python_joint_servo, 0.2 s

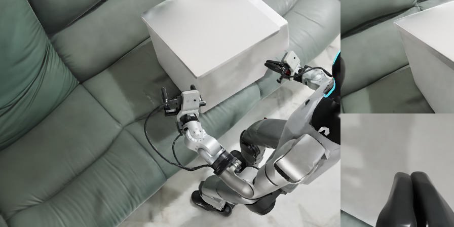R joints 15 -28 -3 36 17 -32 20, 250 -255 693, 95 8 -29, 11 -99 9, 0. L joints -12 11 -3 6 -3 6 -32, 379 91 858, 81 -57 -17, -59 -78 -20, 77. Camera 47 502 1900, 26 -30 -92, -77 -64 -1
right.servo_j([0.268, -0.492, -0.056, 0.624, 0.297, -0.555, 0.351])
right.gripper.move(0.000)
left.servo_j([-0.214, 0.200, -0.047, 0.112, -0.051, 0.110, -0.562])
left.gripper.move(0.077)

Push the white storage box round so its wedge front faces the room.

right.servo_j([0.277, -0.550, -0.117, 0.669, 0.335, -0.567, 0.374])
left.gripper.move(0.078)
